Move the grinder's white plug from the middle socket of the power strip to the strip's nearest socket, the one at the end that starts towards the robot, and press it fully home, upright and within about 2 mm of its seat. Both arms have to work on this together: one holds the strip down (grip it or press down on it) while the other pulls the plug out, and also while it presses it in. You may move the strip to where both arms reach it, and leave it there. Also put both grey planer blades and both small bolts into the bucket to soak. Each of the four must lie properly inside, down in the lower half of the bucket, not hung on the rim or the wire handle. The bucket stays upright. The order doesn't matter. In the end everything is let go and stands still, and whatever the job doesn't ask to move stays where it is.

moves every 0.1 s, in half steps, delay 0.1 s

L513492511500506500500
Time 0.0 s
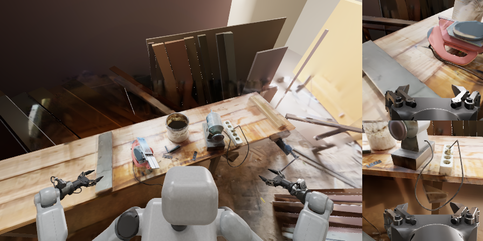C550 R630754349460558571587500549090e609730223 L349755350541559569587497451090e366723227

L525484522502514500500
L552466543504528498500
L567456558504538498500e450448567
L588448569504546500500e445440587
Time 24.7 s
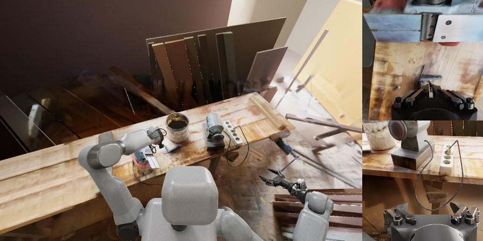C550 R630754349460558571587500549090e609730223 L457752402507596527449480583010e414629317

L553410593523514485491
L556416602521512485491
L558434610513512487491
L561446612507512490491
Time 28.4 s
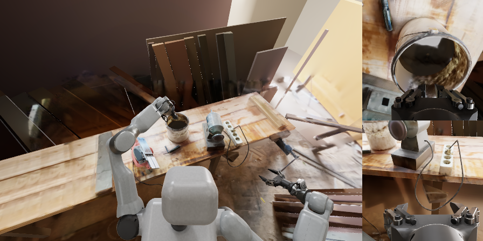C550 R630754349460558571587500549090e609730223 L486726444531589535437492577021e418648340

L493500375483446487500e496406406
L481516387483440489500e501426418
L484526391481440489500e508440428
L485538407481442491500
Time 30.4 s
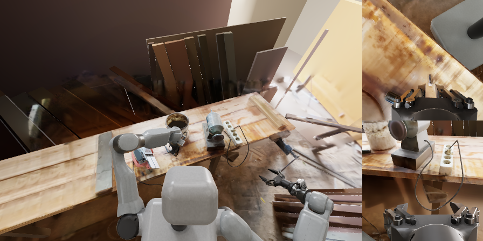C550 R630754349460558571587500549090e609730223 L481777392505600498453500412021e420656347

L500506502e486520507
L504500500
hold
hold
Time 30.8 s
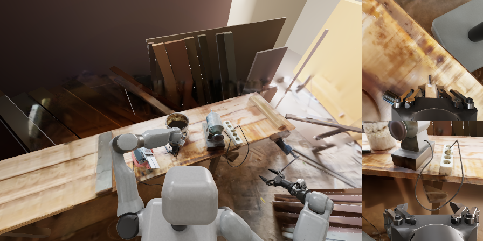C550 R630754349460558571587500549090e609730223 L481779392504600497456500410021e418659348

hold
L502510500
L500522500500498500500
L500536500
L498544500500498500500e491536517
L498538500e489536515
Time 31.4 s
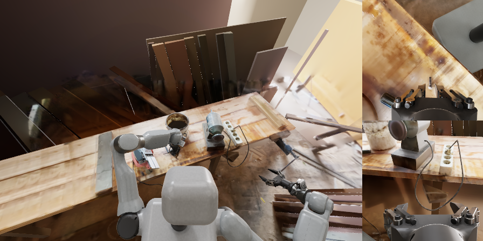C550 R630754349460558571587500549090e609730223 L481783392505600497457500410021e418661350

L502526498
L504510502
L500504504
L500500504
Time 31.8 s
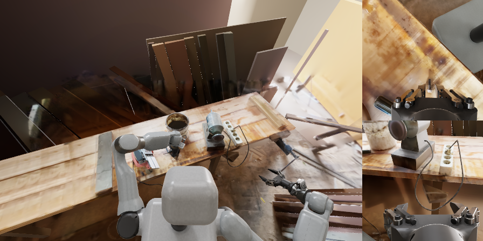C550 R630754349460558571587500549090e609730223 L481788392505600497457499410021e417666352

hold
hold
L500500502500500500479
L500500502500500500479
L500500500500500500487
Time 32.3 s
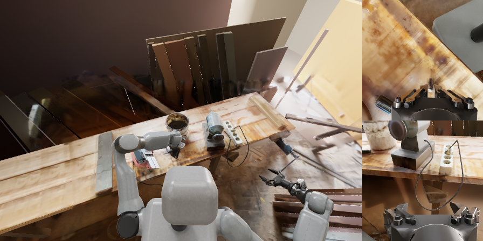C550 R630754349460558571587500549090e609730223 L481788392505600497457500410012e417666352

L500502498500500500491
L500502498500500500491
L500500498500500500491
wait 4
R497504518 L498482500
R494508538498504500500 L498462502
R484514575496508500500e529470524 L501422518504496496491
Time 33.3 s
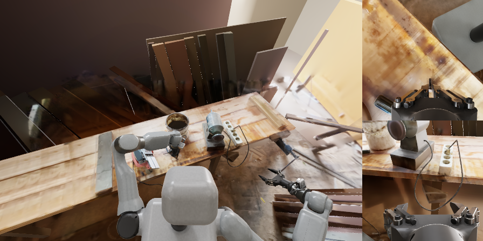C550 R630755351461559571588500548090e610729224 L481786392505600497457499410010e417664351

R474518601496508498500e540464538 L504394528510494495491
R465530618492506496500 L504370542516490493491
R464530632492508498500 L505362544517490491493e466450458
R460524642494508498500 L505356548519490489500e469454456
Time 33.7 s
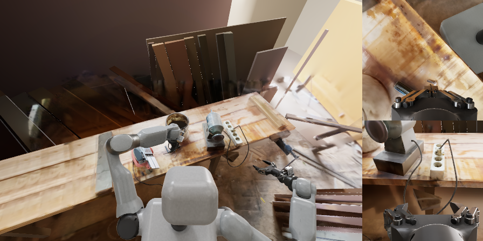C550 R627760371468561572592501540090e617725232 L481766397508600504462507408000e413656345

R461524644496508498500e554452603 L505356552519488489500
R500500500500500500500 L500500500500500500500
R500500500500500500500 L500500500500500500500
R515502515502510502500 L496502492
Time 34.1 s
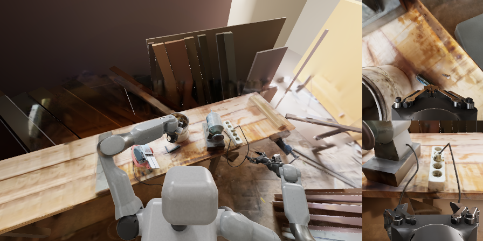C550 R624762387471562573593501537090e624721244 L482751402512599511466514407000e409650339

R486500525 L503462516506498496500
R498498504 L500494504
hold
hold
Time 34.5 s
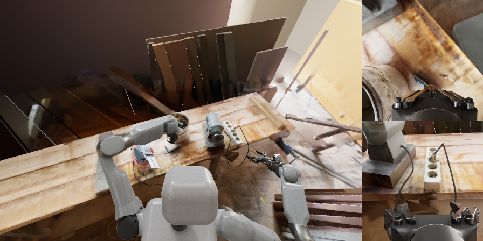C550 R624762389472562574594501535090e624722245 L481749402512599512466515407000e409650339

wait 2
L500506500500490498522
L498514498500482496522
L495532490498470492518
L495542486497458488506e478510499
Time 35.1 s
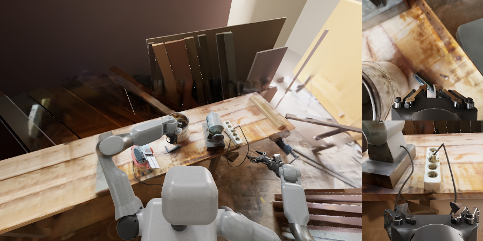C550 R624762389472562574594501535090e624722245 L481751403514598514480517404020e407650339

L491554479495450484500e486498491
L485558481495444486500
L479558483495442486500
L481556483497444486500
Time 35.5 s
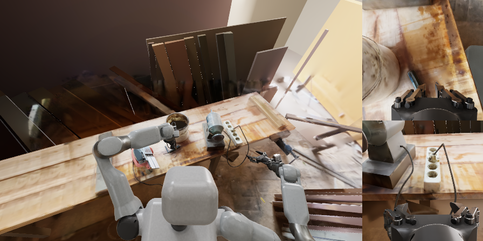C550 R624762389472562574594501535090e624722245 L480761400520596517516514402022e405650337

L479558481495444486500e490500495
L481560477493444484500e486508499
L485556481495448484500
L487554479493452486500
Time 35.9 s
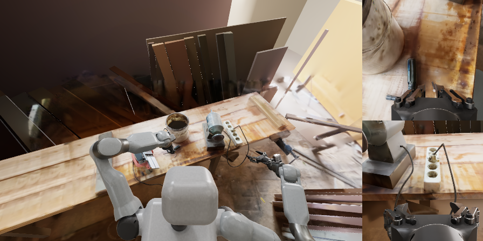C550 R624762389472562574594501535090e624722245 L477772397524594525560506420022e404650336

L493540482495466488500e512494501
L495528488496478492500e524480497
L492512494498490498500
L494504498
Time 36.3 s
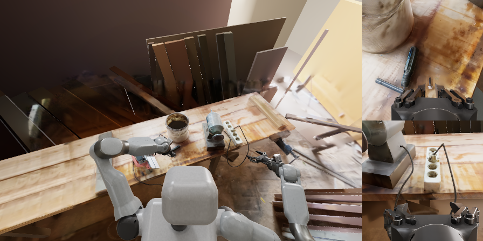C550 R624762389472562574594501535090e624722245 L477778395525593527573500432022e404650337

hold
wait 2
L504510500
L508522502500502502500
L510538505e533508522
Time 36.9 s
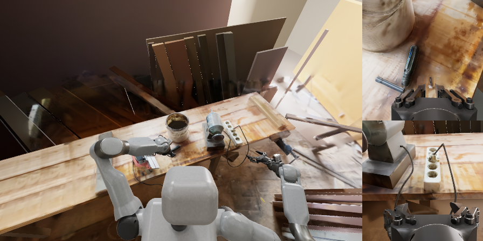C550 R624762389472562574594501535090e624722245 L477779395525593527573499432022e405650337

L510544509e535514526
L504540504
L502530502
L500516504
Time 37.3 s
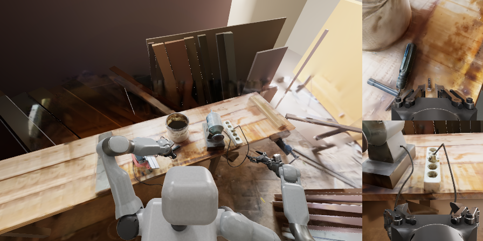C550 R624762389472562574594501535090e624722245 L478787396525593526573500432022e410653341

L500506504
hold
hold
hold
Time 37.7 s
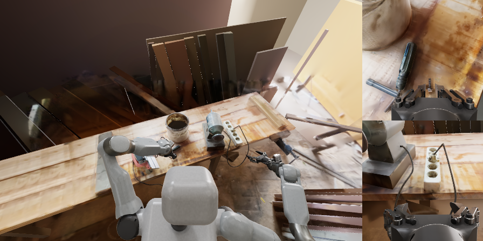C550 R624762389472562574594501535090e624722245 L478788396525593526573500432022e410654342

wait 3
L500502500500502500478
L500502500500502500478
L500500498498500500486
L500500498500500500491
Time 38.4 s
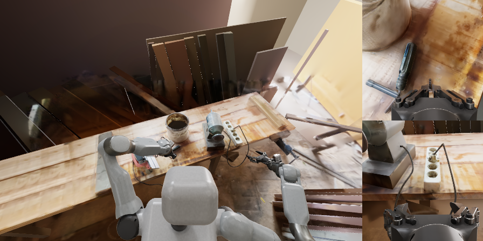C550 R624762389472562574594501535090e624721245 L478788396525593526573500431010e410654342

L500500500500500500491
L500500498500500500491
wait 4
R497502514 L496482496
R494506526498502500500 L492464494500502500491
R485510551498504498500 L494424506506510502491
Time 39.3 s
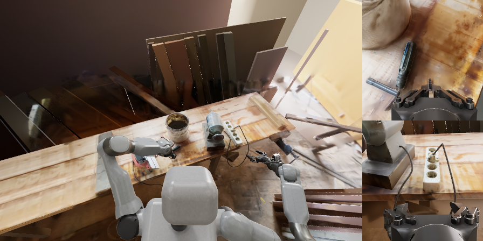C550 R624762391473562574594501534090e624720247 L478786395525593526573500431010e410652341

R480512571496504498500e527454560 L497398516510518507491
R470518592496504498500e531438586 L506370534515528509491
R470528604492504496500 L509360545517534511491e528426438
R466530596492504496500 L509354555519534511491e538426436
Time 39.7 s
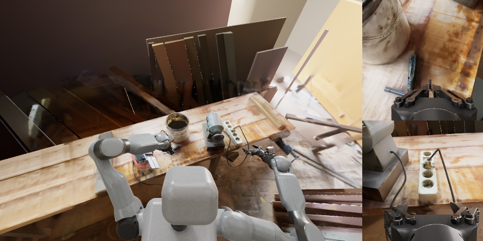C550 R621765406477563574596501529090e628713258 L477766398524593527560508421010e409642332

R471520588494502496500 L503354556519534513491
R476514563 L502360564519534513491
R485512543496500496500 L512362573519536511491
R493508520 L518384597521538511491e548484497
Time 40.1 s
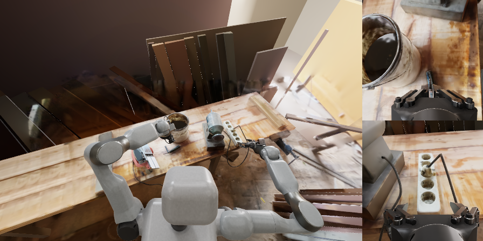C550 R617768421480566572596500526090e631704275 L478740408523592531536522409010e415632323

R494504506 L519404621523540513491e555504525
L516446639519536515491
L519478647517530513491
L519516645513526511491e538586600
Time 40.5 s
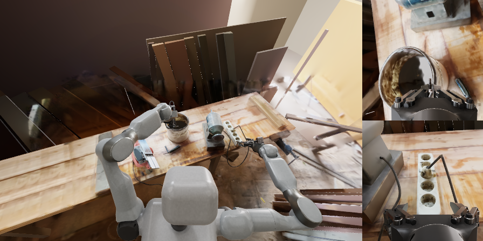C550 R616768423481567572596499526090e631703278 L482725431523590537506536407010e425635329

L518534641511524511491e530606604
L521576611506518506491
L521602585504512504491
L511628551498506504491
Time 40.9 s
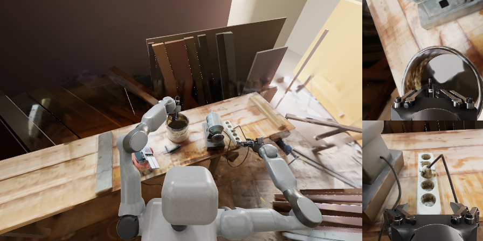C550 R616769423481567572596500526090e631703278 L486735455522589539488542410010e433653346

L502638530494500504490e505604552
L503630516494498504491e495600544
L514620509492498500491
L512584509
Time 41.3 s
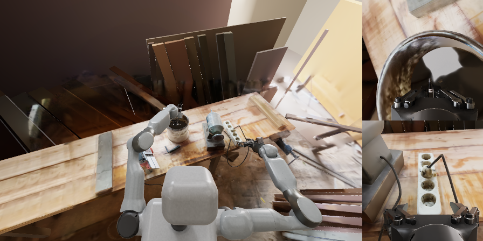C550 R616769423481567572596500527090e631703278 L487762460519592535486538409010e436671356

L506556508
L497522510e496530508
L498508506e494518506
L504498502
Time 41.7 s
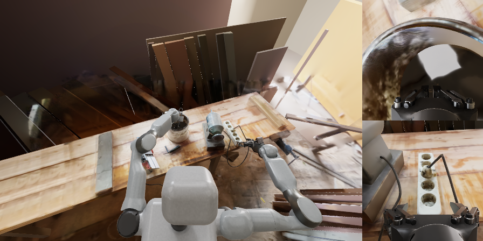C550 R616769423481567572596500527090e631703278 L487772461519592534485537408010e437679359

hold
hold
R500512508 L500498502500500500533
R499522514 L500500500500500500533
